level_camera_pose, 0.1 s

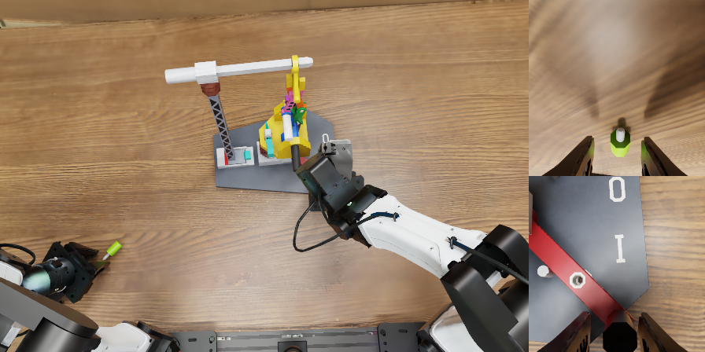R 103 862 283, -1 84 54, 100 -1 2, 32. L -362 872 126, 34 87 36, -74 1 67, 31. Camera 900, -3 94 33, 100 4 0
R526715321499584554600499502032 L409718282534587536426501567031

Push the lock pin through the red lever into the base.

L411721283535586537426502567032
